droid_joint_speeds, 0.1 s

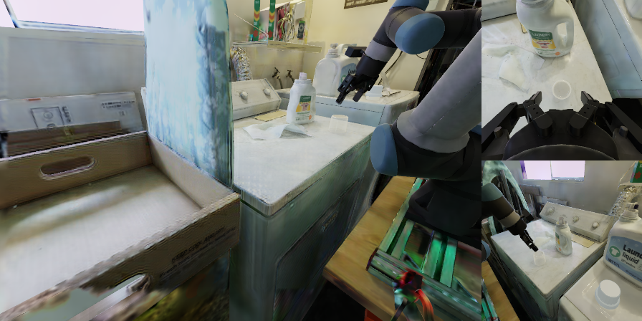R joints -234 -120 138 -127 -75 -36, 354 -154 123, 39 -11 -91, -26 -96 0, 85. Camera 61 632 254, 67 -59 -45, -66 -75 -1

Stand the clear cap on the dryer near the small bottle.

[-0.01, 0.00, 0.00, 0.00, 0.00, -0.01, 0.00]
